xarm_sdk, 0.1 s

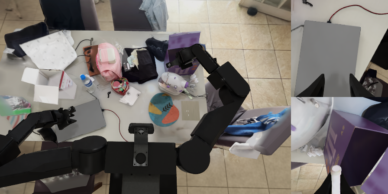R 537 -228 255, 30 -4 -95, 89 37 26, 11. L 195 396 211, 21 -38 -90, -87 -49 1, 34. Camera 2 -17 1172, 32 0 -95, 2 -100 0
right.set_servo_cartesian([537.1, -227.8, 255.0, 164.5, 8.2, 110.0])
right.set_gripper_position(95)
left.set_servo_cartesian([194.9, 395.6, 210.8, 179.7, -25.5, -60.5])
left.set_gripper_position(285)

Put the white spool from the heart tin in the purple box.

right.set_servo_cartesian([558.9, -261.7, 259.6, 163.7, 8.6, 105.3])
right.set_gripper_position(56)
left.set_servo_cartesian([194.9, 395.4, 210.7, 179.7, -25.6, -60.5])
left.set_gripper_position(290)
